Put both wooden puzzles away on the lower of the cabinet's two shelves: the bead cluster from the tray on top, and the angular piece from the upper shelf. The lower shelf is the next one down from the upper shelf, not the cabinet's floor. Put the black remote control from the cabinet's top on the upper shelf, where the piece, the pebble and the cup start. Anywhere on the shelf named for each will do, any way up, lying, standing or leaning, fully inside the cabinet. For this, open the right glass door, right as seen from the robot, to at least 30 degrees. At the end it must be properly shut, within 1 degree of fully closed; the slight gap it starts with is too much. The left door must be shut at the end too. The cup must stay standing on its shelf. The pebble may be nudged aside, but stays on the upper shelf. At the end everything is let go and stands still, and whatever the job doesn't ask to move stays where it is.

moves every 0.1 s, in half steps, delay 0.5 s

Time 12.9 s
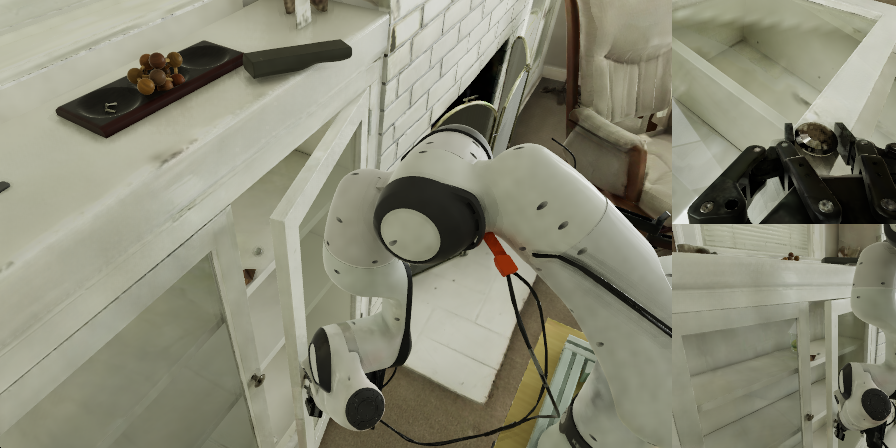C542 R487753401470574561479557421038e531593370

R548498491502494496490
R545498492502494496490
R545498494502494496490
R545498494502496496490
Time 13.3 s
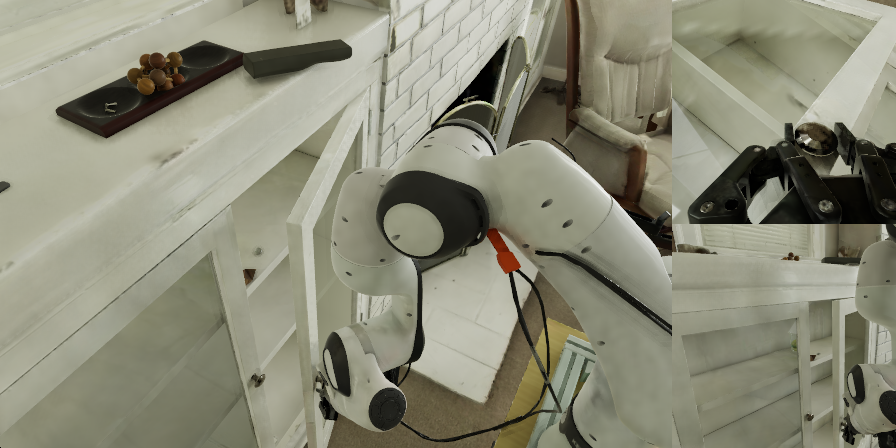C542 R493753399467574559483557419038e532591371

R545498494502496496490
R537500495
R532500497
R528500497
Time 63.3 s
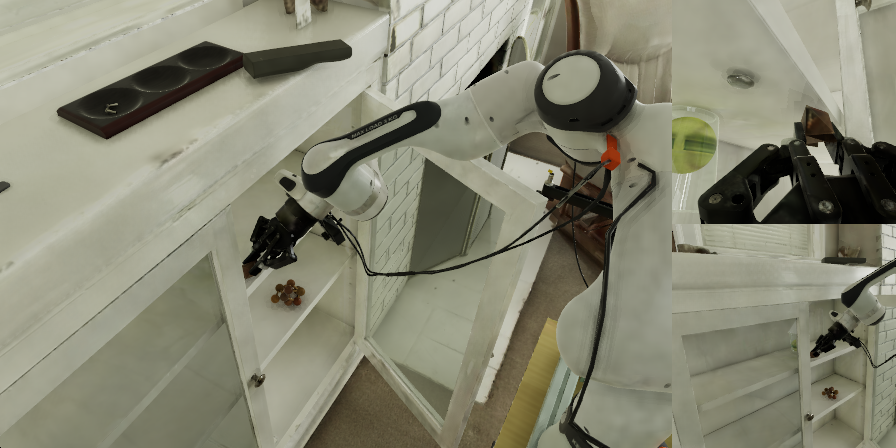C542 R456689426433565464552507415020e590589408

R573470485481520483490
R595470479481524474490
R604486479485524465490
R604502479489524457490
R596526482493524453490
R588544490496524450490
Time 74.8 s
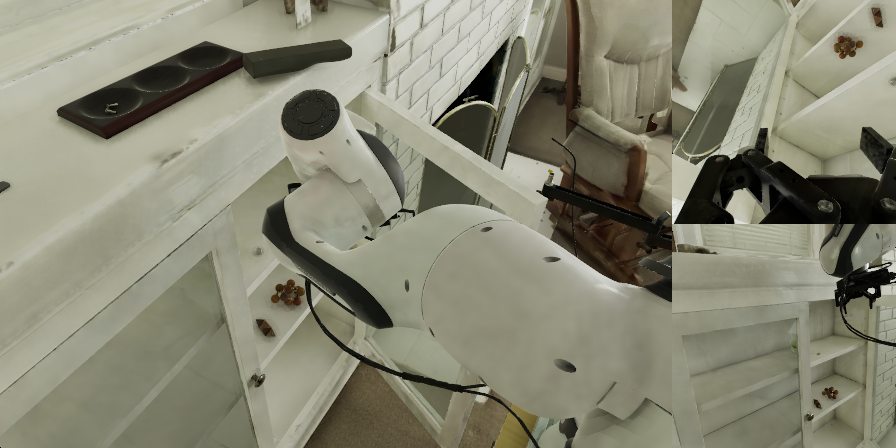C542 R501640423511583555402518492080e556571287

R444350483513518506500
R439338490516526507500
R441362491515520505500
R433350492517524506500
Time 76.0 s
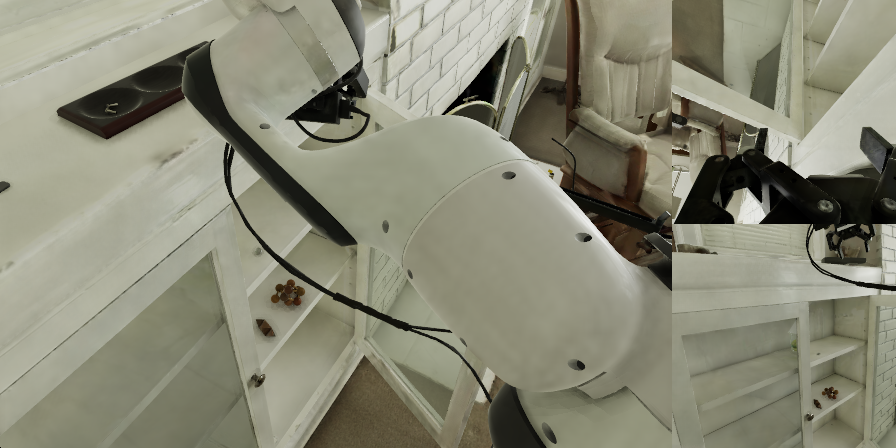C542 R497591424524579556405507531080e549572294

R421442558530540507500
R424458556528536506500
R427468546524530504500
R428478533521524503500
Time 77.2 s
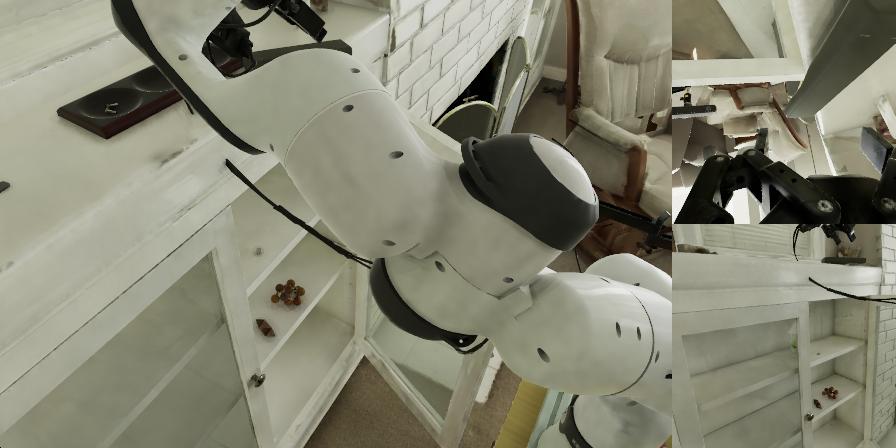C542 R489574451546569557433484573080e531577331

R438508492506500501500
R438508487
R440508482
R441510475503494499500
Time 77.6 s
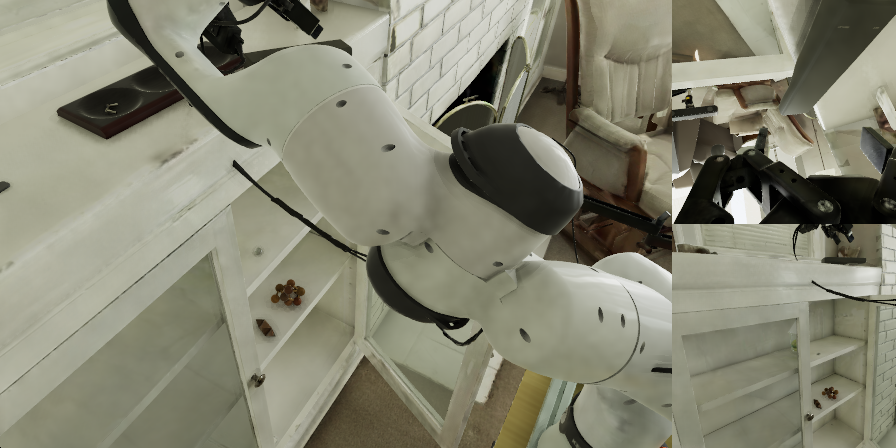C542 R488573454548567556438481576080e530578337

R441510471501494498500
R441510471501494498500
R440510473502494496500
R446506478503492497500
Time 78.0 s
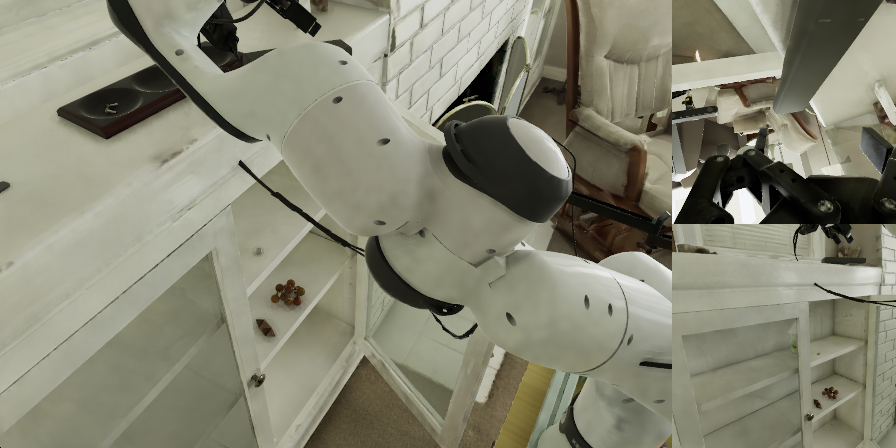C542 R487573457549567556441478577080e530579341

R457500483503492497500
R469494486503494497500
R483490490
R493490497
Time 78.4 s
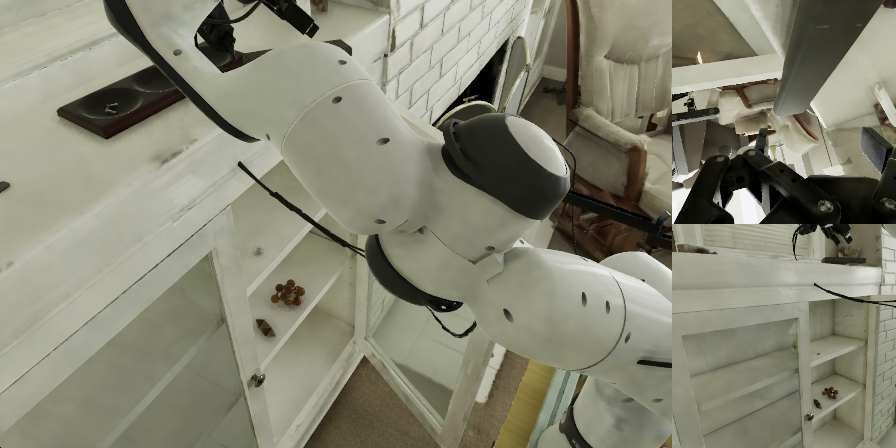C542 R486574456549567555441479578080e530579342

R499494502
R504496502
hold
hold
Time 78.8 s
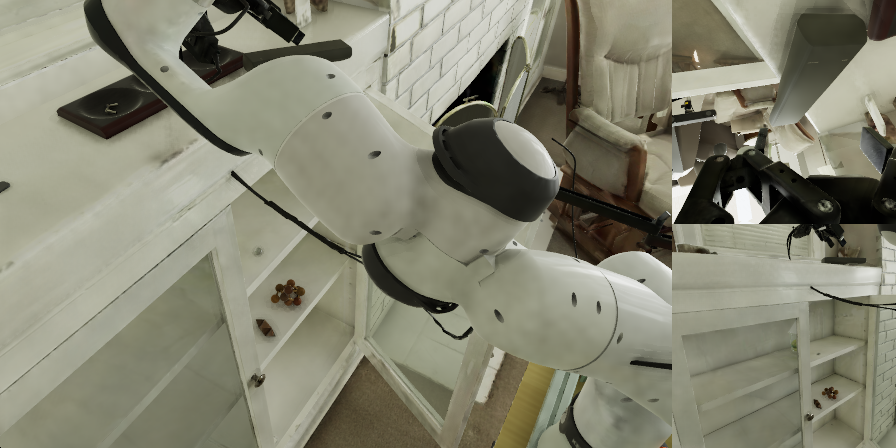C542 R480575453549566557439479576080e529581343

hold
hold
hold
hold
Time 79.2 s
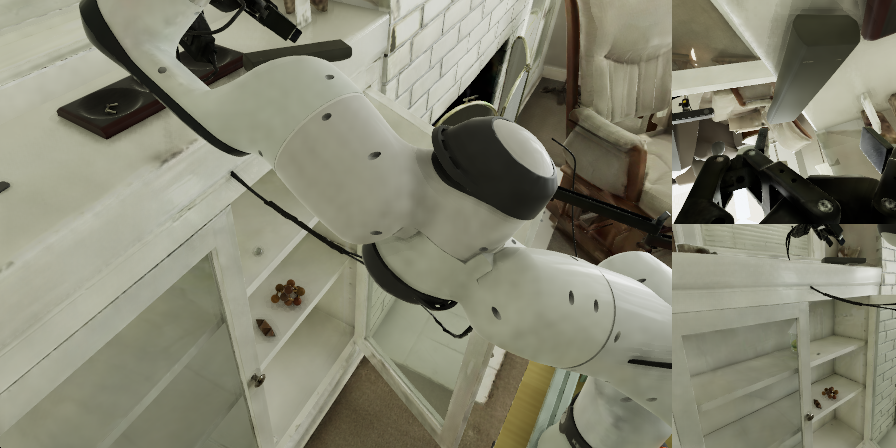C542 R480574454549565558439478576080e529581344

hold
R499502497
R499504497
R501504498
R501504498
R502504501
R502504501
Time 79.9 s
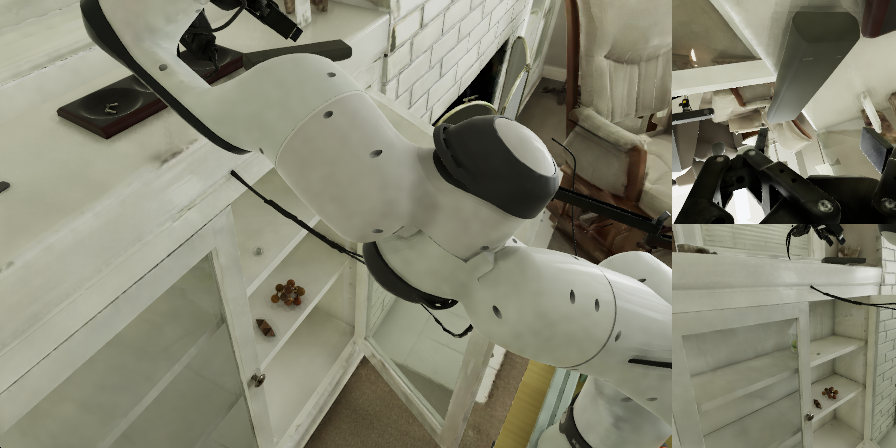C542 R480574454549565558439478576080e529581344

R502504501
hold
hold
hold
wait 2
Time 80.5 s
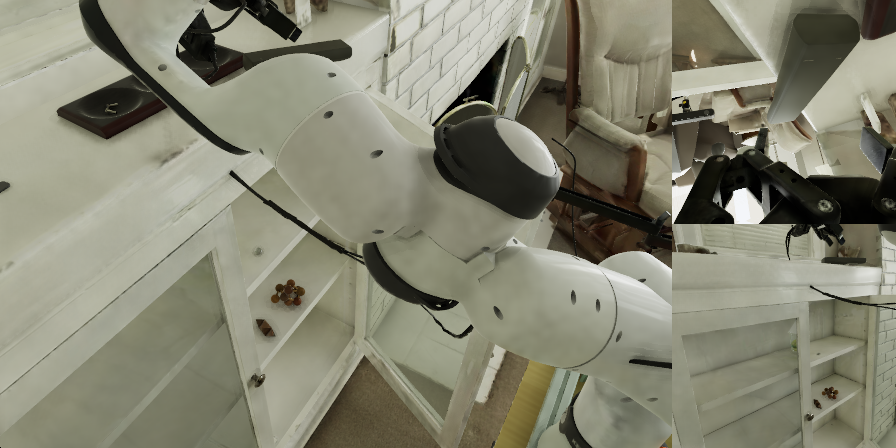C542 R480574453548566558439478576080e529581344

R502518505502500501500
R504538511504498502500
R502550514
R504554515
R506548516507500499500
R506530516509502500500
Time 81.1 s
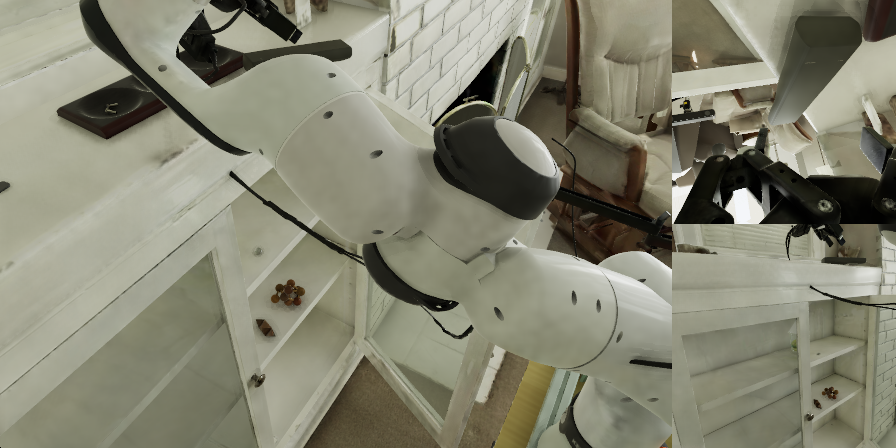C542 R480575453548566557439479576080e529581343

R506522516509502500500
R506514516509502500500
R504512515509502500500
R504512515509502500500
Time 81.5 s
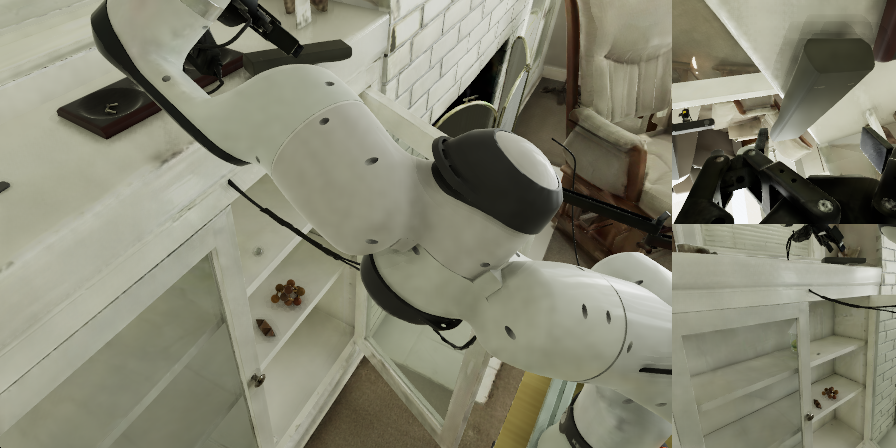C542 R480582454546568557438479576080e528581338

R501512516509500500500
R501514516511500500500
R500510513511502500500
R501504512509502500500
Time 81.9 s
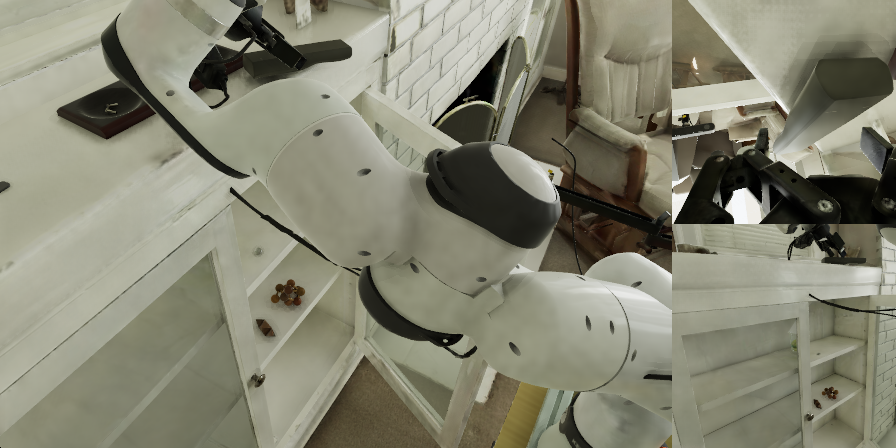C542 R481586454547568557438480576080e527583335

R500498511509502500500
R499492513509502500500
R498492514511502500500
R496490514511502500500
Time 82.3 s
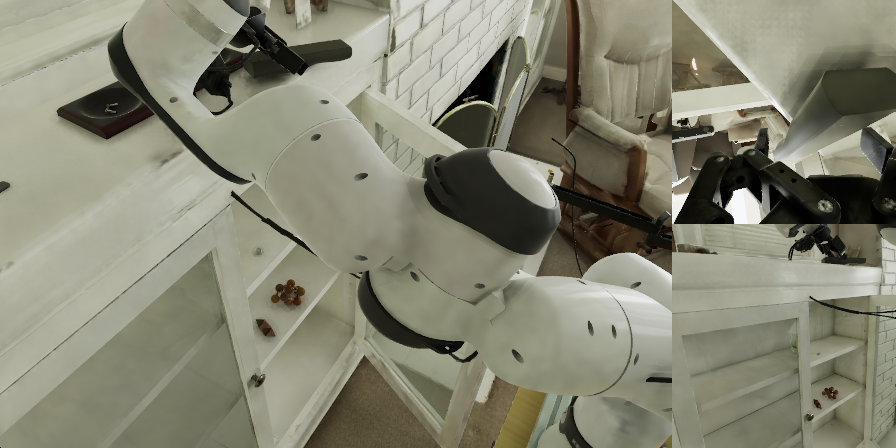C542 R482589455547568557438480575080e527583333

R500492511509502500500
R501492507507502499500
R504492506
R505494504
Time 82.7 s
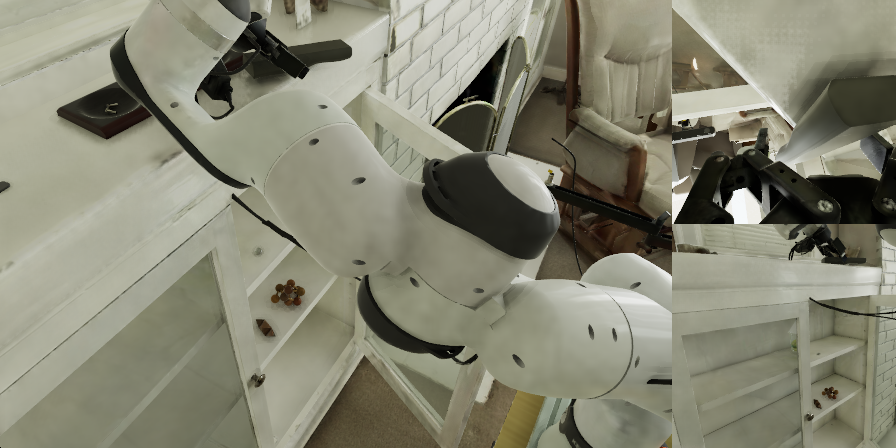C542 R482590455547568557438480576080e527584332

R503496503
hold
hold
hold
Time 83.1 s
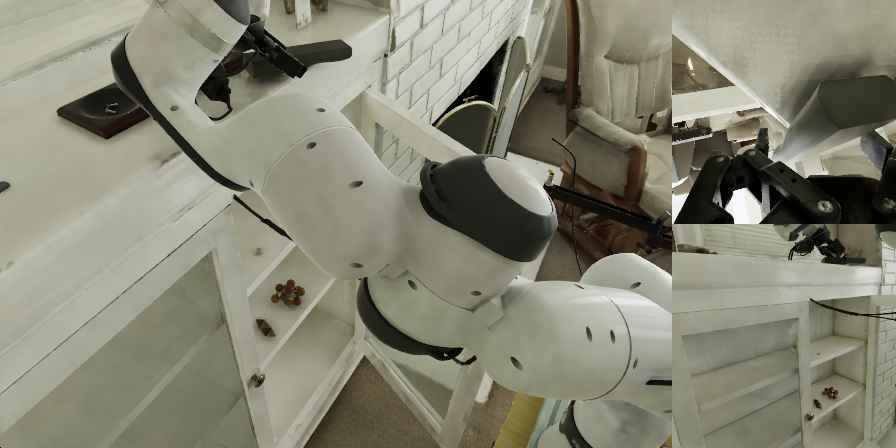C542 R481590456547566559438477575080e526584332

hold
R502498510498498499460
R506496520498498499460
R504496520498498499460
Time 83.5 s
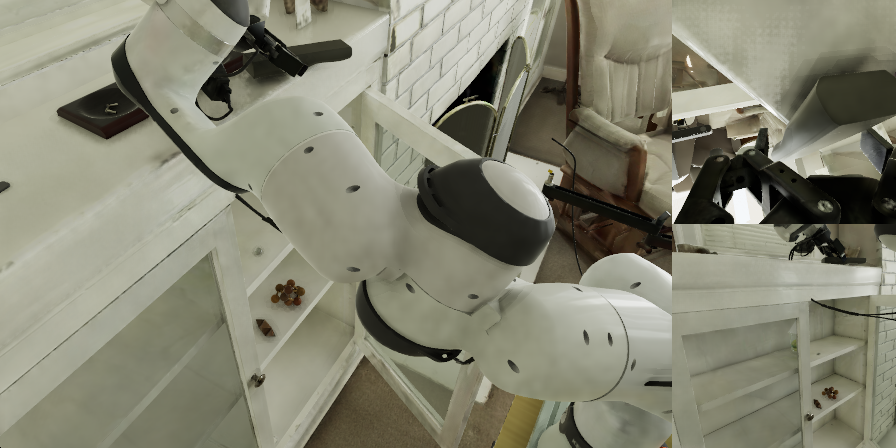C542 R482590456547565559438476575080e526585332

R502498514498498499460
R497498507498498499460
R493500501498496499460
R491500500498496499460
R491500500498496499460
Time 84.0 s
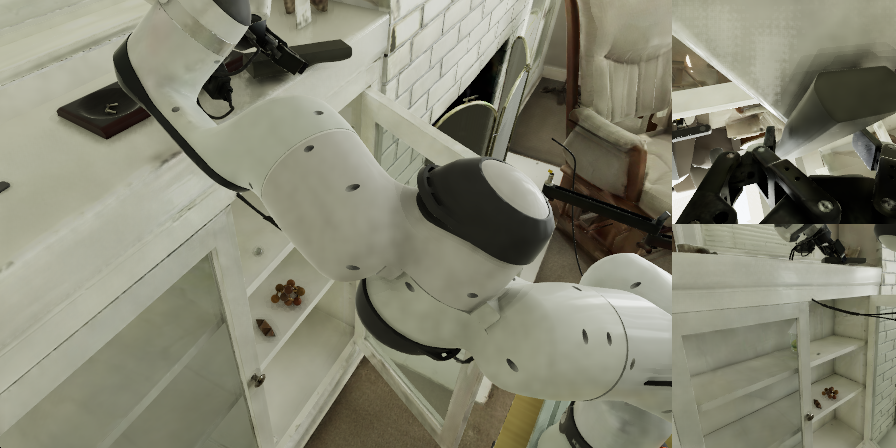C542 R482589457548565560439476575064e526585332

R494458499
R494416499
R498418499
R503438497493500501490
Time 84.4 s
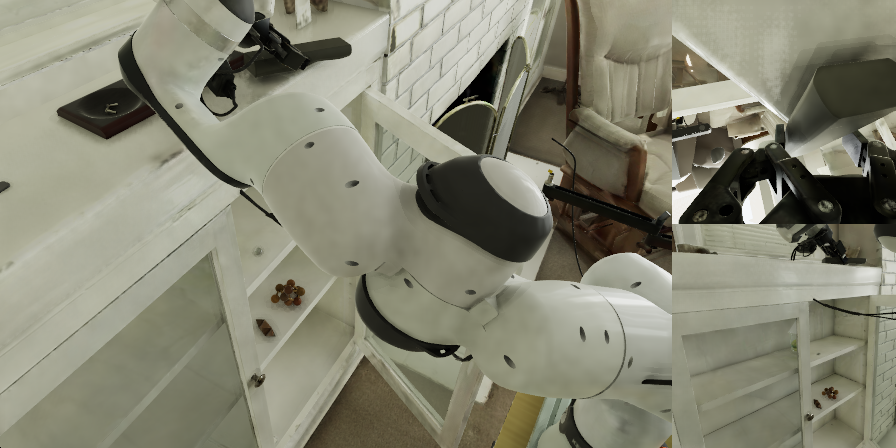C542 R483589459548565559439475576053e526585333

R507462494493500501490
R506482492493500501490
R502494490494500499490
R503498488492500499490
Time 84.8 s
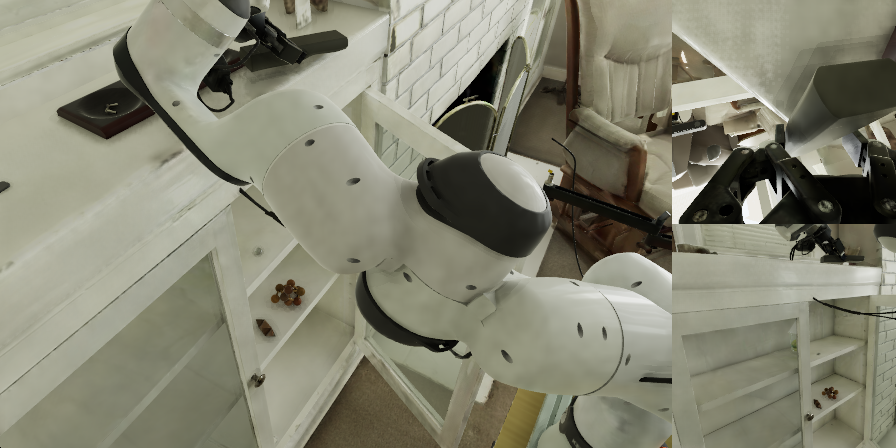C542 R482585459548563561438474574053e526585335

R502496490494500499490
R504494495
R504496500
hold
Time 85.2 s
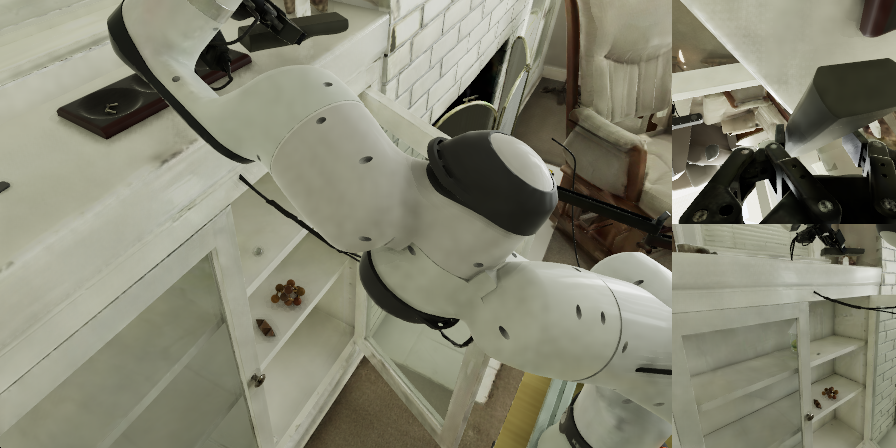C542 R482579460547564561438474574053e528582339

hold
hold
hold
hold
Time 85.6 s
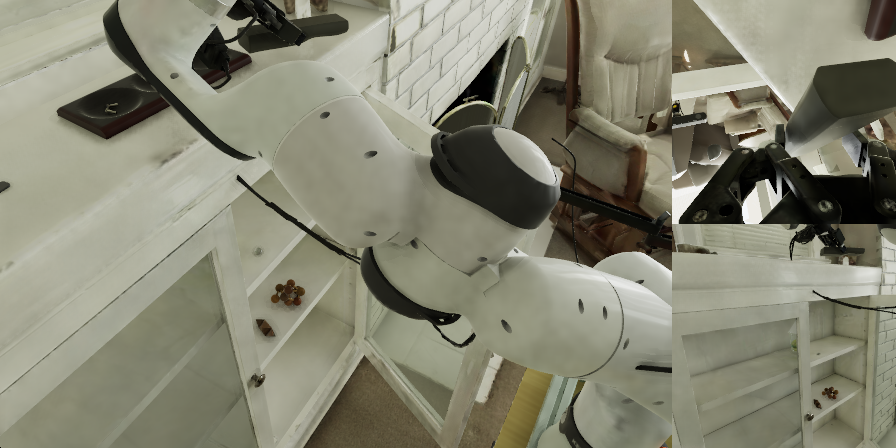C542 R482579459547565560438476575053e528581340

hold
hold
hold
R525500487495496498490
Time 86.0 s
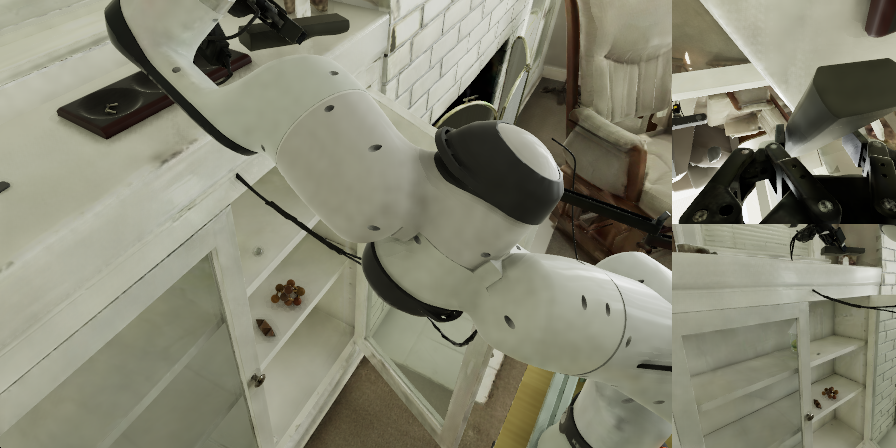C542 R482578459547566559438477575053e529581341

R550498472487490494490
R571504460481484494490
R581508453478480495490
R585524453477476498490
R586538456477472498490
R585556464478470499490
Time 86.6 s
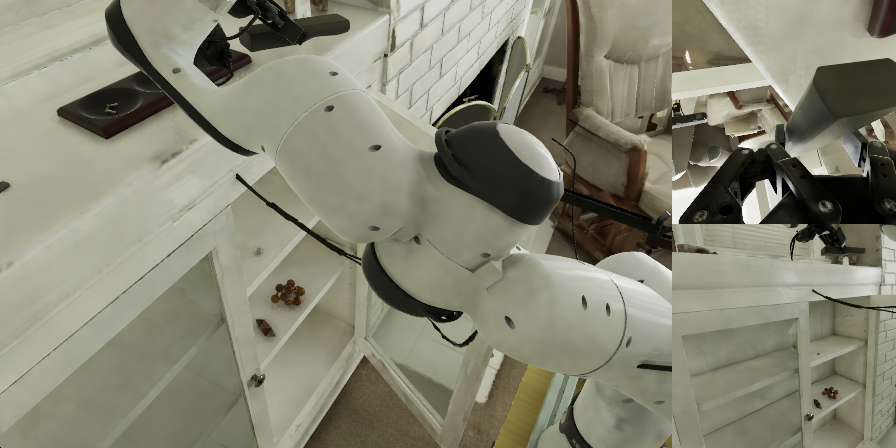C542 R483578459547566559437478575053e529580339

R582570469482468501490
R574580477487466500490
R568586480488466501490
R559592485492466503490
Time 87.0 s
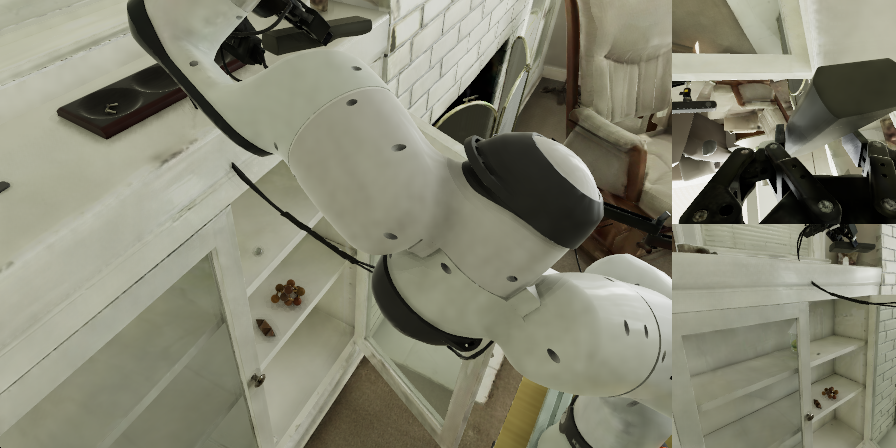C542 R494578453547568556431489571053e532576328

R552592491496466505490
R544594496498466505490
R538594500499468508490
R530594502500468511490
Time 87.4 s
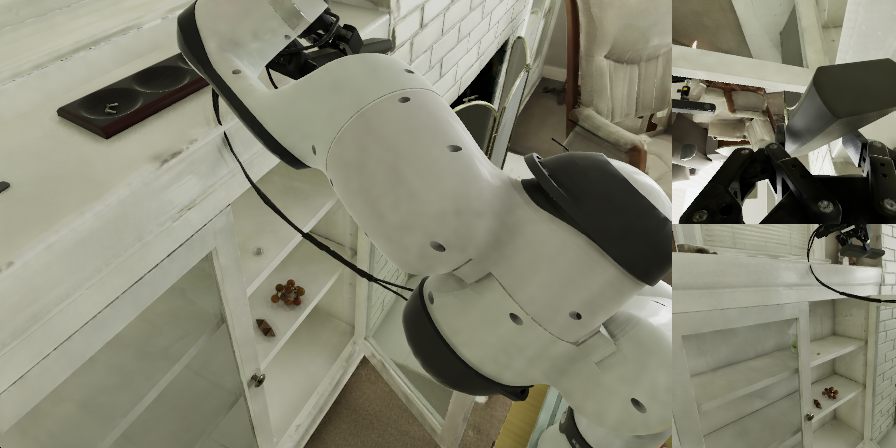C542 R504586449541573556421497561053e538572313

R525592507500470513490
R518590508502470514490
R513592510502470514490
R505594513502470514490
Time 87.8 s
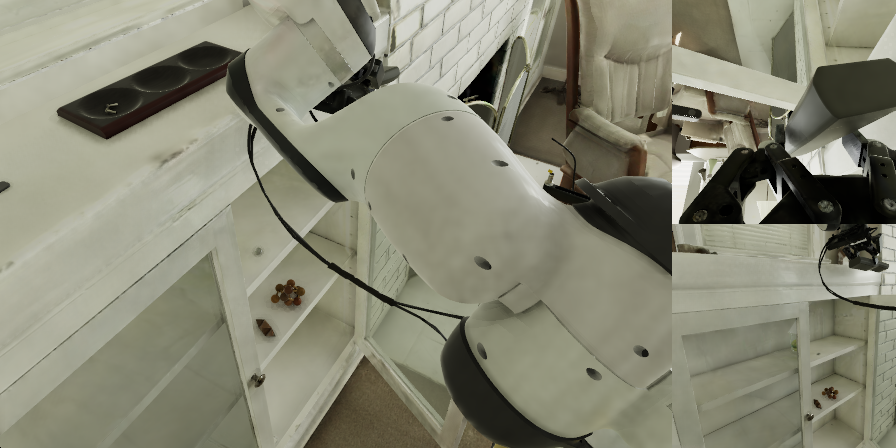C542 R510600448533573559412501548053e544570304

R502594514502472514490
R499592517502474514490
R498588519502474514490
R493586521502474514490
